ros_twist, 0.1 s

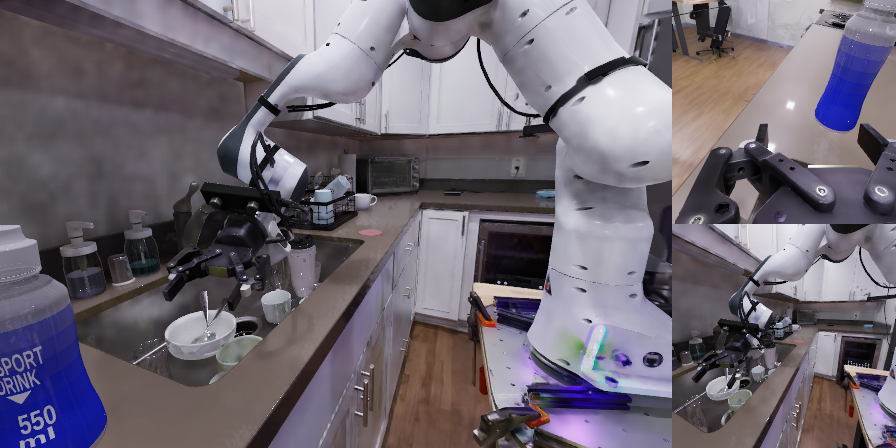R 526 281 99, -23 92 -32, 95 27 12, 88. Camera 217 538 293, 36 -90 -23, -93 -37 -1

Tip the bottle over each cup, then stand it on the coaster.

twist: {linear: {x: 0.055, y: 0.089, z: -0.009}, angular: {x: 0.37, y: 0.22, z: -0.18}}
gripper: {position: 0.088}
